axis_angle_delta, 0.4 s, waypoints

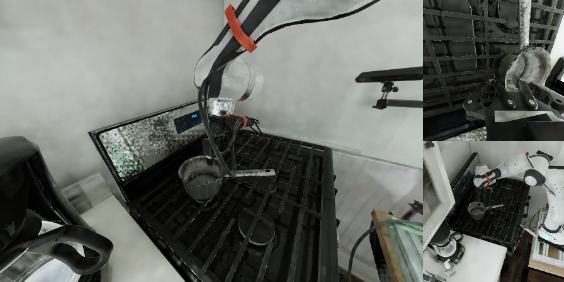R 615 -60 135, 1 28 -96, 2 96 28, 46. Camera 366 275 444, 53 -70 -48, -81 -59 -4

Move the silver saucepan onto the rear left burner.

position: -0.2 -1.8 6.4; rotation: -0.70 0.71 -0.05 0.4; gripper: 8.8
